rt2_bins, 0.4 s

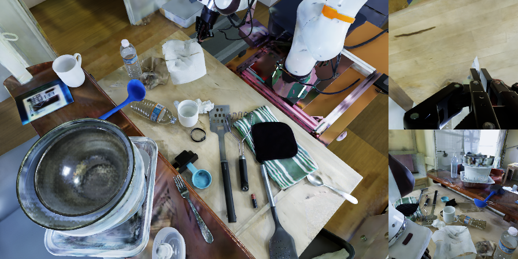R 225 -370 117, 35 -12 -93, 31 95 -1, 9. Camera 784 248 917, -29 -34 -89, -75 66 0

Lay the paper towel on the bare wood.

0 118 110 101 129 131 117 254
